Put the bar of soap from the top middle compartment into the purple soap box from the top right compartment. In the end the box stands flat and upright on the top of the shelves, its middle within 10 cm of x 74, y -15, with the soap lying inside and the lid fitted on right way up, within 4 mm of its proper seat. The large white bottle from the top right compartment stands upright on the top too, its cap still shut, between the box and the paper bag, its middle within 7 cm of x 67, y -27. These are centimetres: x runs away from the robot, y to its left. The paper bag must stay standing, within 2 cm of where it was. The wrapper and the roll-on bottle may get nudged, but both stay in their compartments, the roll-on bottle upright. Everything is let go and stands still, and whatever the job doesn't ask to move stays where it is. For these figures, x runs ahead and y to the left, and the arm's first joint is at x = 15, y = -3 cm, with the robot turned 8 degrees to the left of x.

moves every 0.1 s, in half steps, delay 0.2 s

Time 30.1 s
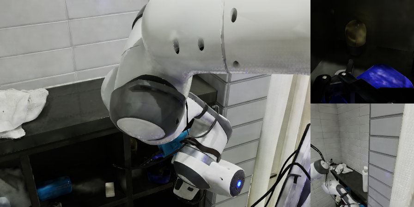C530 R499673472443533575579499561089e499550370

R507464451492524499500
R506466438492538499500
R507472425490548498500
R508474417491552496500
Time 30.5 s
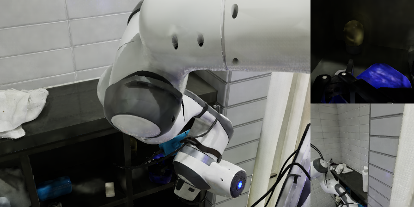C530 R500671469447534578583500556089e497547368

R512472416491554494500
R518470419491554494500e477400497
R521472420490554494500e485404505
R525472428489552495500
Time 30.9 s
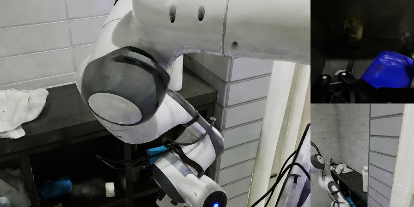C530 R500671459468536587594502534089e492539364

R524476445491540496500
R525478454491534496500
R527482459493530495500
R527484459493528495500
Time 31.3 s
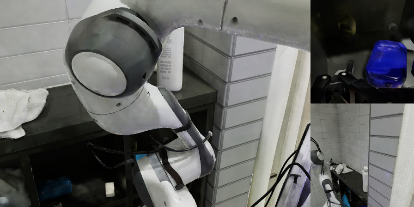C530 R500669450488538592599502512089e490531364

R522486461493524497500
R519488464493520497500
R517488468493518497500
R517488468493518497500
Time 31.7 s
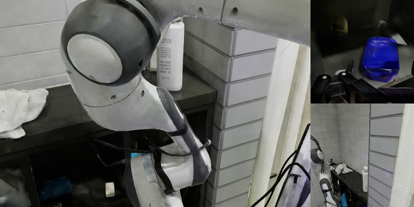C530 R502668446499539592600502500089e490528364

R518488466493518497500
R516488470493516497500
R514488476493512497500
R515488480493508497500
